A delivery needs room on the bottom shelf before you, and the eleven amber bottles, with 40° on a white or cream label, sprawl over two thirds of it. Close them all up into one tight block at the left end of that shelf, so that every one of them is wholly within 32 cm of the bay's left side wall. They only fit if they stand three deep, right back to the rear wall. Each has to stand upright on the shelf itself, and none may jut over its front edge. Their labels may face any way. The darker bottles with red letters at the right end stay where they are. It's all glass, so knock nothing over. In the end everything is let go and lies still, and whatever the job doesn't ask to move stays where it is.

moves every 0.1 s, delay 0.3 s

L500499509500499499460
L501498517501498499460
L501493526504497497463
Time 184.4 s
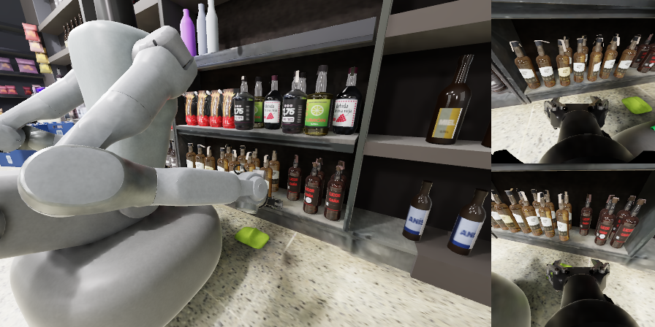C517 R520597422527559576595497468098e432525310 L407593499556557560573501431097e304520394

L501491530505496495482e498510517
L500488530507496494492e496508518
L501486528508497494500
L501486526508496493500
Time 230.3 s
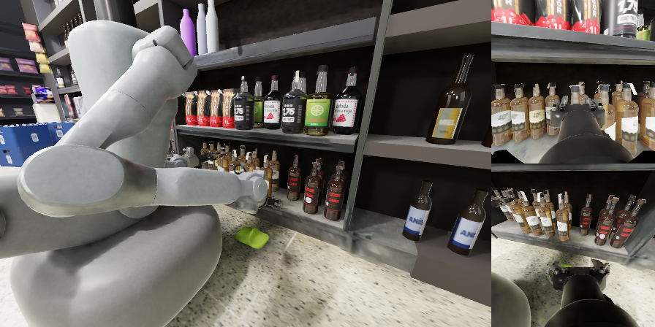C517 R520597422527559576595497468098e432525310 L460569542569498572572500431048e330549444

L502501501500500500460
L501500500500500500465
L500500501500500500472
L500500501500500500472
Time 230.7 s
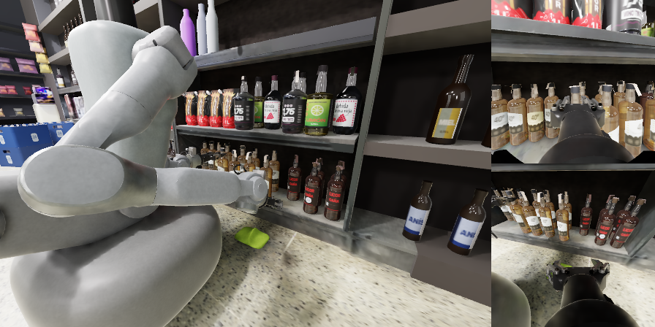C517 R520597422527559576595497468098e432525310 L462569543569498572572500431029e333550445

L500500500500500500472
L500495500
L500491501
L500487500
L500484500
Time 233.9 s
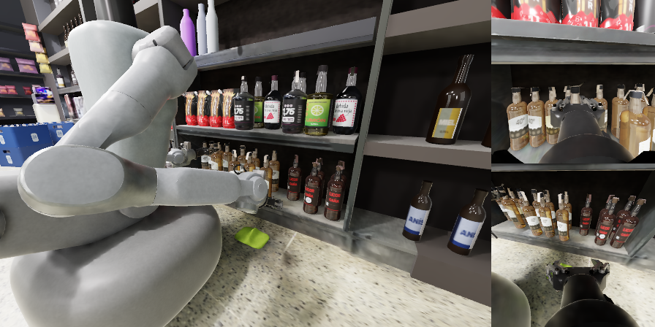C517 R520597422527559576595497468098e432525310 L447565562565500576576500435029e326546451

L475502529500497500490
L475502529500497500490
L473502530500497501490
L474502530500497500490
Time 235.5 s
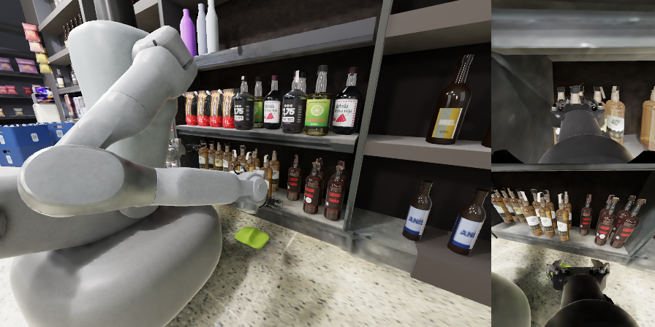C517 R520597422527559576595497468098e432525310 L416566599557500582582500443029e325542464

L495507503
L497507502
L498507502
L498508501
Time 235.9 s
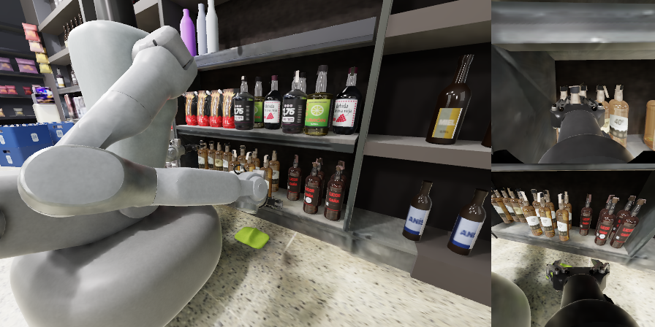C517 R520597422527559576595497468098e432525310 L415567600556501583583500444029e325542464

L498506501
L498503501
L498502501
L498502501
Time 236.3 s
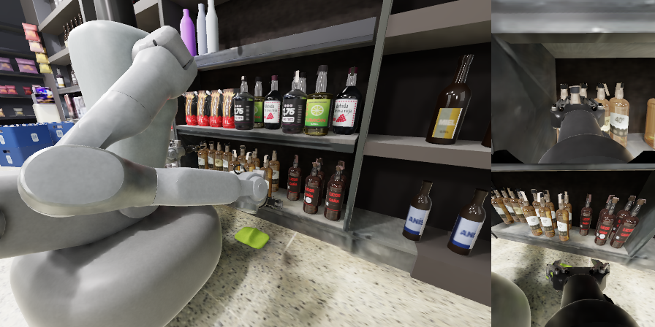C517 R520597422527559576595497468098e432525310 L415569600556500583583500444029e326542464

L498502501
L498502501
L498502501
L498502501
L498502500
L499502500
L499502500
L499502500
L500502500
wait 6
L499501499500500500520
L499501499500500500520
L494502491500500500518
L489505482500500501506
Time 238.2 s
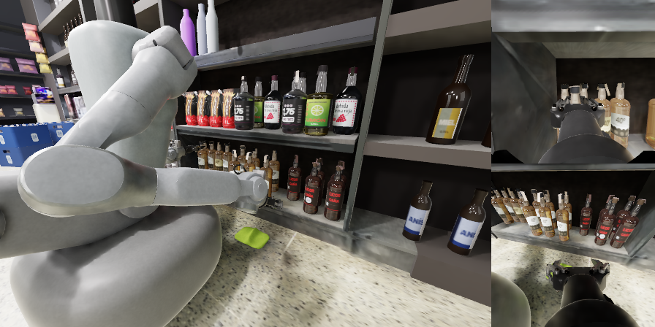C517 R520597422527559576595497468098e432525310 L415568601556500583583500444030e325542464

L484506474
L484503470
L494501466500501499500
L504501464
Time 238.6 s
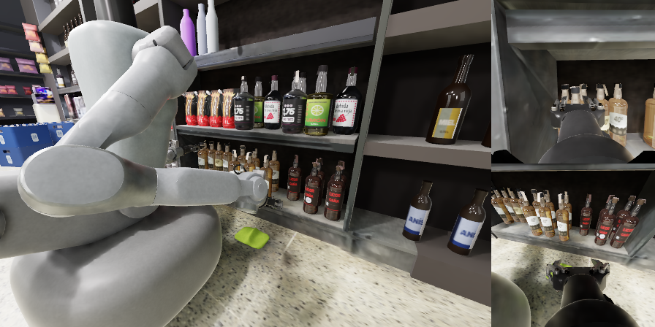C517 R520597422527559576595497468098e432525310 L411568595556499583583501444048e322541460

L513503465
L517503466500502500500
L522504466499503500500
L522506468
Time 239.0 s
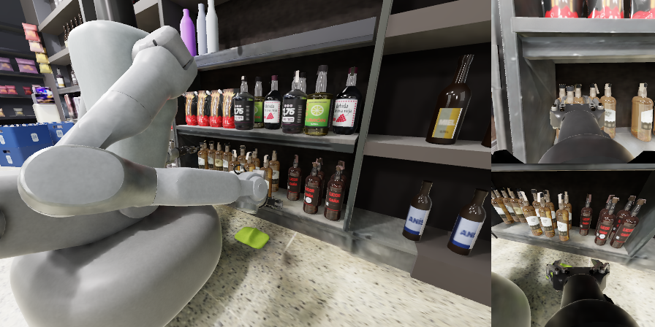C517 R520597422527559576595497468098e432525310 L411567582556497583583500444048e316541452

L524505468499502500500
L524505468499503500500
L523505469
L523505469499502501500
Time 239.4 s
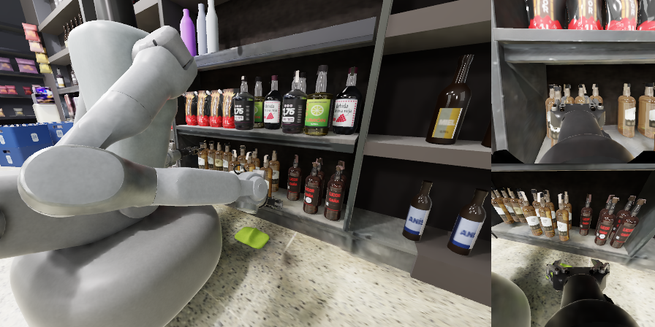C517 R520597422527559576595497468098e432525310 L420567570559497581581500441048e316542446

L524505469499503500500
L523505470e508506483
L524506469498502501500e510506482
L524506469498502501500
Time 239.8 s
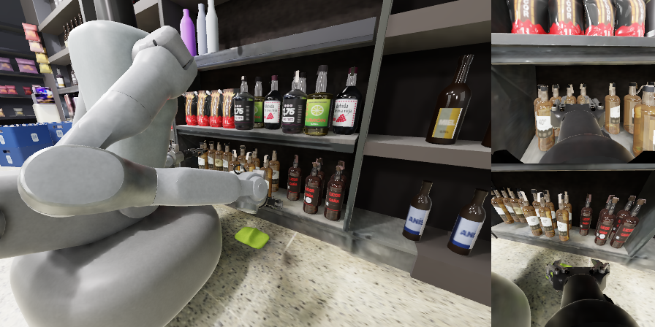C517 R520597422527559576595497468098e432525310 L430567559561497579579501439048e319544441

L523504471499502500500
L524505470
L524505470499502500500
L525505469499503500500
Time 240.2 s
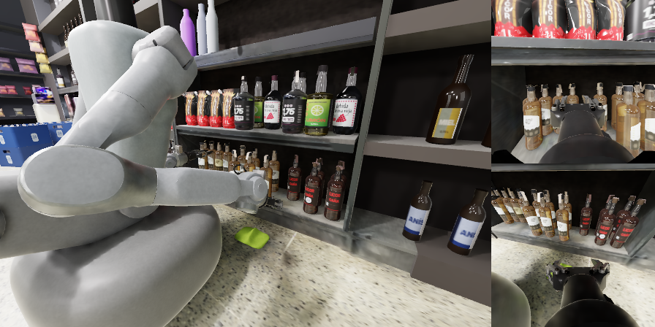C517 R520597422527559576595497468098e432525310 L440567548563497578578501437048e322546436

L523506470
L524505470498502501500
L525505470498503501500
L523504472
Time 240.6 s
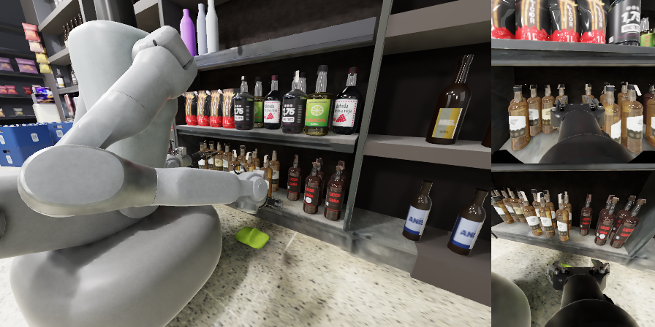C517 R520597422527559576595497468098e432525310 L450567537565497576576501435048e326548432

L514505481e502501504
L513505484499501500500e500500508
L514503486
L515504484499502500500
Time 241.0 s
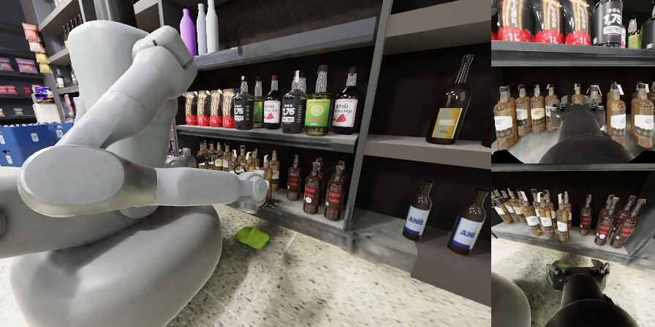C517 R520597422527559576595497468098e432525310 L458567528567498575575500433048e330549430

L511505487
L506505492e499500508
L506505493e498500511
L507504494
